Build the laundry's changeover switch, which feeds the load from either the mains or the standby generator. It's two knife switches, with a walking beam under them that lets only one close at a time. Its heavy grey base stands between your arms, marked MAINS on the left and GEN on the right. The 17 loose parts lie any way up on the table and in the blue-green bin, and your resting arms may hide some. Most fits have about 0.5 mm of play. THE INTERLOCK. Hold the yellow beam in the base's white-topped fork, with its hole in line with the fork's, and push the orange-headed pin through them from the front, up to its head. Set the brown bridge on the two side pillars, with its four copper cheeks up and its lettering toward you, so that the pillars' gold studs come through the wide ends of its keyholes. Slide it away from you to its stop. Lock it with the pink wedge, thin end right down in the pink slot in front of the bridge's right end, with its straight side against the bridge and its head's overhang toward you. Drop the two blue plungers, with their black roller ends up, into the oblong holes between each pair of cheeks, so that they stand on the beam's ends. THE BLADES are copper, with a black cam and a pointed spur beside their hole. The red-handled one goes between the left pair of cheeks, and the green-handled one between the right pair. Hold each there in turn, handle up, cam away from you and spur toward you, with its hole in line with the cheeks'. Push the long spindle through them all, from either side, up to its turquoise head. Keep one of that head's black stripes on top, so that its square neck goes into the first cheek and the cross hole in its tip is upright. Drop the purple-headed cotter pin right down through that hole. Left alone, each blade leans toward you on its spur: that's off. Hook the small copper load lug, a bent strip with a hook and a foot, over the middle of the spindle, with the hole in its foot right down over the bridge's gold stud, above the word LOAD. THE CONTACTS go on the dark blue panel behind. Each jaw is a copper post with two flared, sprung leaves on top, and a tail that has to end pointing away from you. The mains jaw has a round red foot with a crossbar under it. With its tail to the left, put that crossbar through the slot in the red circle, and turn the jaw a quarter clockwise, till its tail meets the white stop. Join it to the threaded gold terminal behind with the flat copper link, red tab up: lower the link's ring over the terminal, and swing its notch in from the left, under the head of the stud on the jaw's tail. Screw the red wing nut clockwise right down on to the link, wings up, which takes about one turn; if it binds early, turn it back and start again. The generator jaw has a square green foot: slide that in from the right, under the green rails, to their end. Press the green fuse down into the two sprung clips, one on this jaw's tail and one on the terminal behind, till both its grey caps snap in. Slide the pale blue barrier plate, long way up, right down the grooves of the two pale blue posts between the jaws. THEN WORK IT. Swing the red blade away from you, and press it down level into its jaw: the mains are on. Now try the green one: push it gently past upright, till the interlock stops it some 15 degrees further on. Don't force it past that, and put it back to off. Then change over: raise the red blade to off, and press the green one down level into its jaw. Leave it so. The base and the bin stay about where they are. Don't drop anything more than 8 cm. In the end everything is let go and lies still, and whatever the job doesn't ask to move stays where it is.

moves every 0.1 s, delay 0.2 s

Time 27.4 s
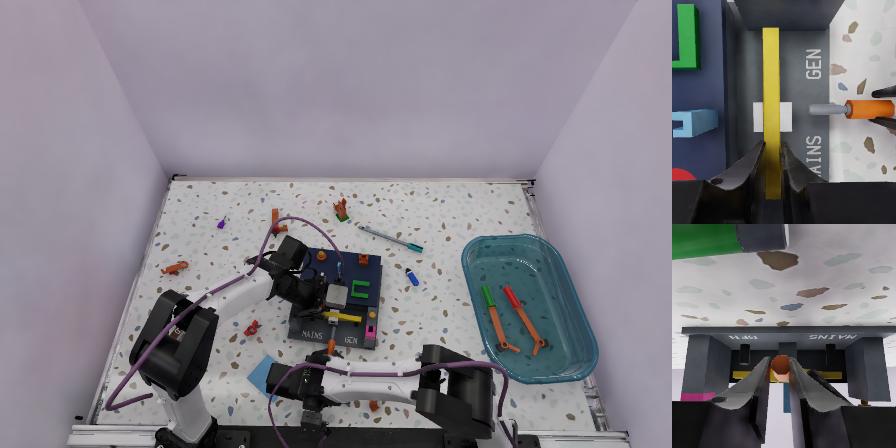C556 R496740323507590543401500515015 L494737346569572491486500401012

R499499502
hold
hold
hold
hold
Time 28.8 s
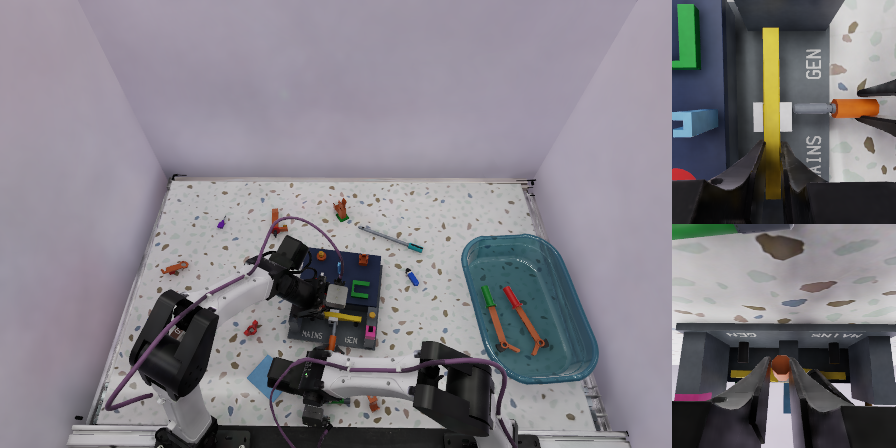C556 R497741326509590543401502516015 L494737346569572491486500401012

R494496500
R494496500
R495497500
R498498499
hold
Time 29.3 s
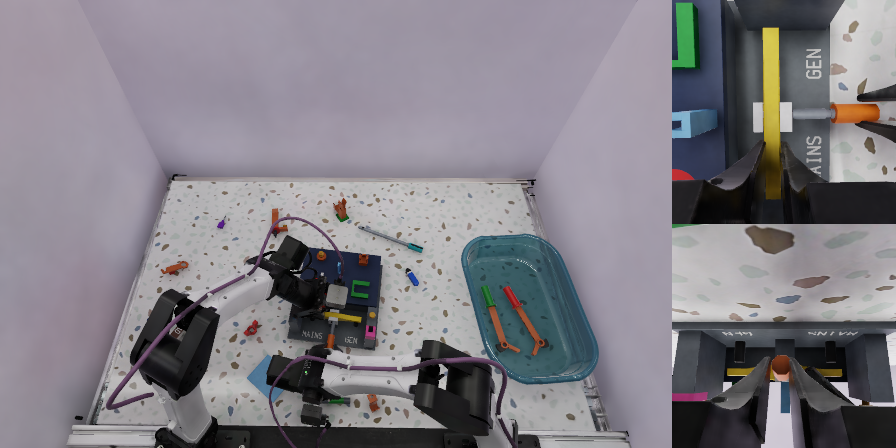C556 R495740326506590543401500515015 L494738346569572490486500401012

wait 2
R501500499498500500490
R502500498497501499490
R502499499
R501499499
R502500498
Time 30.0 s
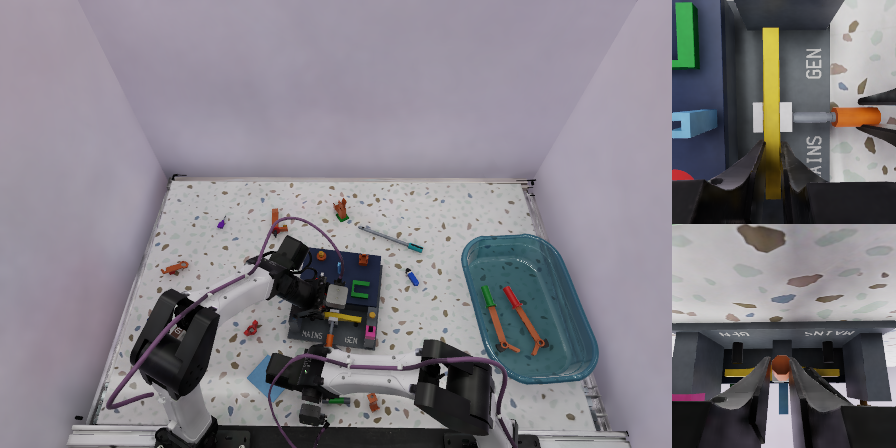C556 R495740326506591541401499516015 L494738346569572490486500401012

R503501498
R503501499
R502501499
hold
hold
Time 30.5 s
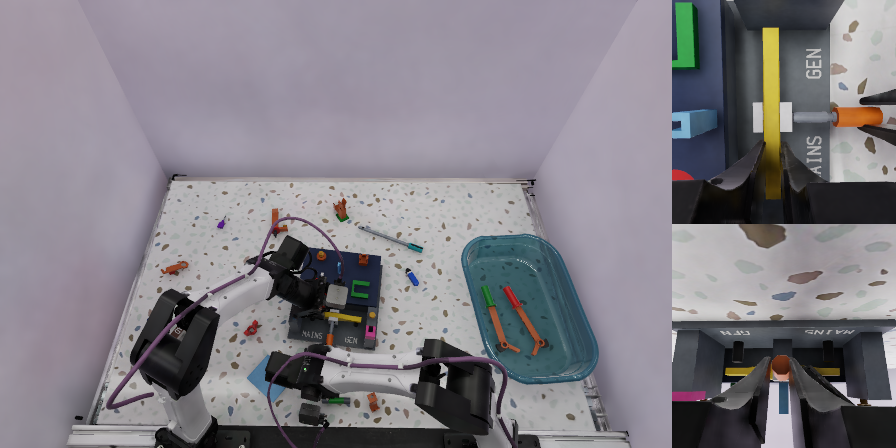C556 R495740326507591540401500516015 L494738346569572490486500401012

hold
hold
R500502499498500500490
R500501499497500501490
R500501499495500501490
R500500499494500501490
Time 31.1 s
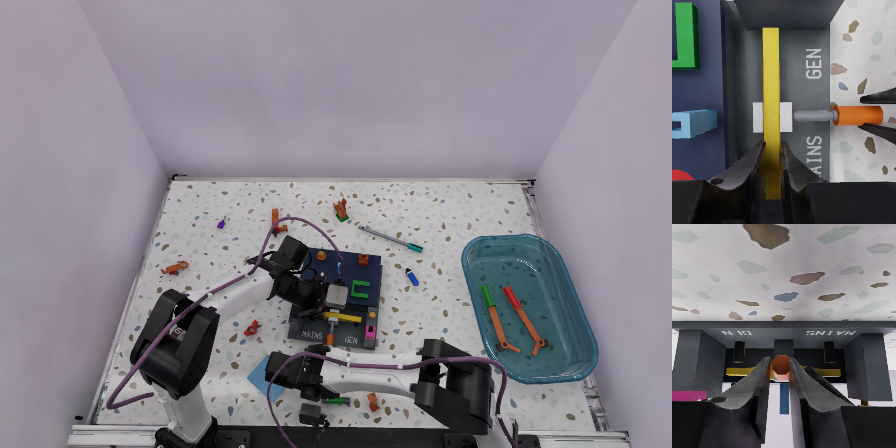C556 R495740325507592539401501516015 L494738346569572490486500401012

R500499500495500501490
R500499499497499501490
hold
hold
hold
